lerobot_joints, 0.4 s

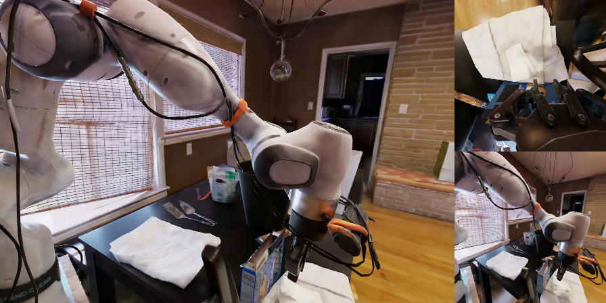R joints -59 23 15 -109 1 128 -144, 442 -415 162, 4 13 -99, -99 -14 -6, 35. Camera 9 -609 543, 70 68 -22, 70 -71 1
{"j1.pos": -59.0, "j2.pos": 22.8, "j3.pos": 14.6, "j4.pos": -109.4, "j5.pos": 1.2, "j6.pos": 127.9, "j7.pos": -144.0, "grip.pos": 40}

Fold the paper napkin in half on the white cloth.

{"j1.pos": -59.6, "j2.pos": 20.9, "j3.pos": 15.2, "j4.pos": -107.6, "j5.pos": 3.0, "j6.pos": 123.5, "j7.pos": -144.8, "grip.pos": 40}
